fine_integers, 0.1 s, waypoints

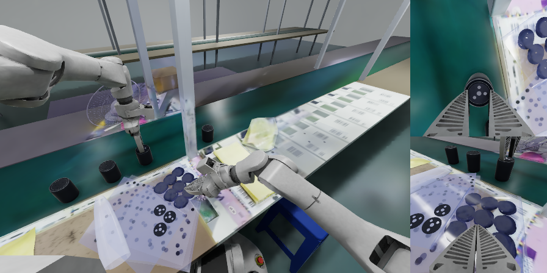R 285 103 32, 22 71 -67, 95 -30 0, 0. L 478 338 96, 0 0 -100, -93 -36 0, 42. Base. Camera -113 25 627, 78 1 -62, 0 -100 -1
28482,10256,3228,-20175,-14788,-8963,0,47811,33754,9576,-25864,17823,0,4204,0,0,0

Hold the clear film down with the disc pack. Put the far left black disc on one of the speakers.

28569,10325,3220,-20169,-14702,-8914,0,47803,33750,9579,-25875,17858,42,5918,-7,1,4
